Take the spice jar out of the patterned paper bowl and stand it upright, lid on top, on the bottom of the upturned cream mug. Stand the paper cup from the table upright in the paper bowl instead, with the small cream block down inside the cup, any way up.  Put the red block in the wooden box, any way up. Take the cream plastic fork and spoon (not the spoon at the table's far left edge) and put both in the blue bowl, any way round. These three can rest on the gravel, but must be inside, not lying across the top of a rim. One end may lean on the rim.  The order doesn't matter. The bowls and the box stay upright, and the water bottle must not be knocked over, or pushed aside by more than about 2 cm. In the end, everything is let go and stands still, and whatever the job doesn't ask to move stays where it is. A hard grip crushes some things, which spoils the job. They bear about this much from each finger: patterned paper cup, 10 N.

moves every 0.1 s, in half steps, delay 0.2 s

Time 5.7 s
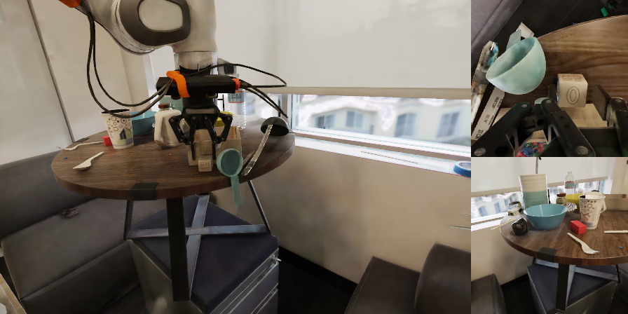C522 R477555380498600499400498497043e382448323

R501510503504504495500
R500508500
R498504499
hold
R496496499
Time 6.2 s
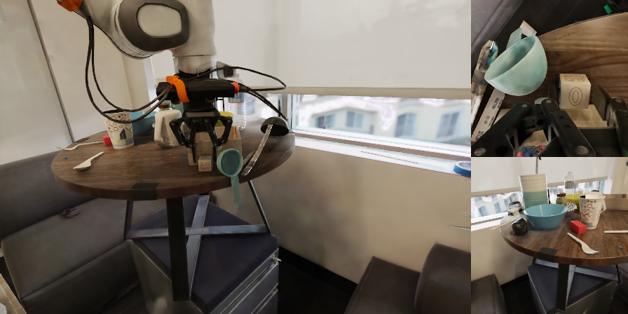C522 R478557381500600500400500498043e382448323

R496494499
R496494499
R496494499
R496496499
hold
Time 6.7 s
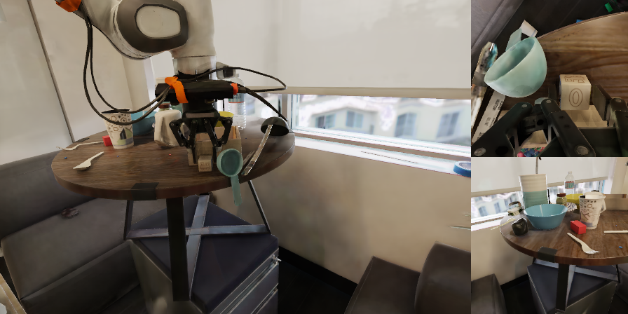C522 R478557380500600501400500499043e381448322

hold
hold
hold
hold
hold
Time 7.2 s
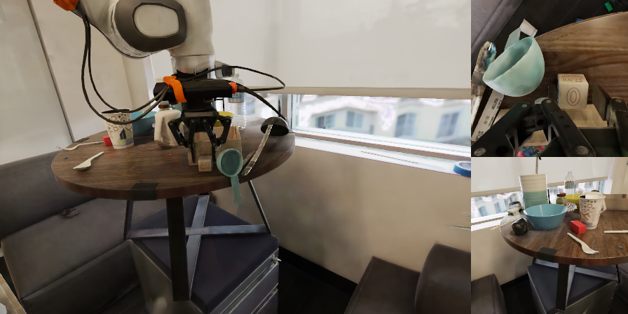C522 R477557380500600501400500499043e381448321

hold
R503502499497500501460
R503502499497500501460
R503502499497500501461
R503502499497500501470
R503502499497500501470
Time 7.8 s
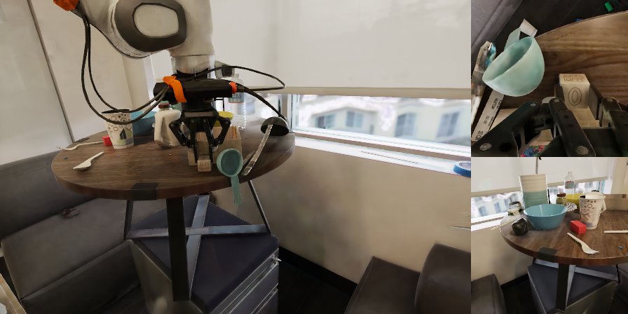C522 R477557380500600501400500499030e381448321

R503502499497500501470
R503484499
R503466499
R503422499
R504384501
R491352507
